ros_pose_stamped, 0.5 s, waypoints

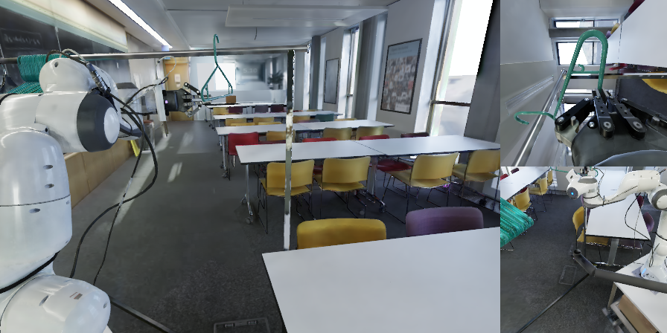R 624 265 682, 73 -68 2, 2 -1 -100, 8. Camera -24 -522 734, 70 65 -29, 67 -74 -2
pose: {position: {x: 0.6244, y: 0.2649, z: 0.6822}, orientation: {x: -0.277, y: 0.642, z: -0.653, w: 0.290}}
gripper: {position: 0.0082}

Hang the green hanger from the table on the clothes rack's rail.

pose: {position: {x: 0.6402, y: 0.2768, z: 0.6602}, orientation: {x: -0.281, y: 0.645, z: -0.652, w: 0.282}}
gripper: {position: 0.0001}
